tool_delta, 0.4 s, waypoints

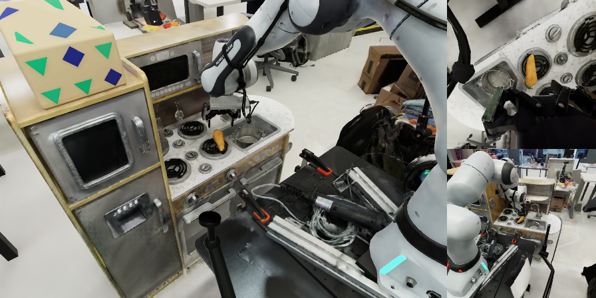R -12 631 872, -6 100 3, -98 -6 -18, 84. Camera 798, 0 65 76, 100 0 0

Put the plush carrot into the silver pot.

R499503537501499499500
